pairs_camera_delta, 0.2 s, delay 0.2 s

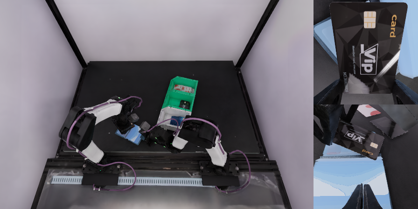R -90 159 996, -78 -17 60, 50 -74 44, 0. L -200 140 993, -15 57 81, 63 69 -36, 53. Camera 965, -2 -51 -86

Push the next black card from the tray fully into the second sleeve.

R: position x=+0 y=+2 z=+4 rotation rx=-0.3 ry=+0.8 rz=-0.8 | L: position x=+0 y=-2 z=+1 rotation rx=+0.4 ry=+0.4 rz=-0.1 grip=-3
